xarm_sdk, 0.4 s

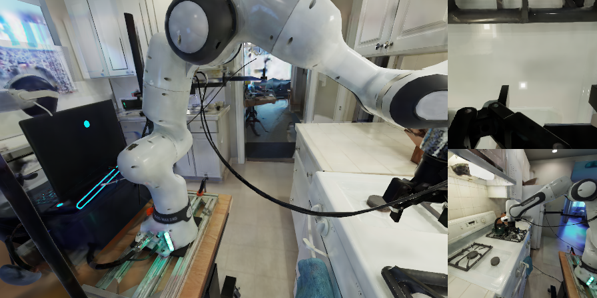R 636 -25 93, -1 1 -100, -100 -4 1, 86. Camera 314 -424 431, -25 89 -39, 97 25 -7
arm.set_servo_cartesian([636.1, -24.6, 92.9, 179.7, 0.6, -87.7])
arm.set_gripper_position(845)

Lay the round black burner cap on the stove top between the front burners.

arm.set_servo_cartesian([662.9, 89.4, 84.5, 179.5, 0.0, -87.6])
arm.set_gripper_position(850)
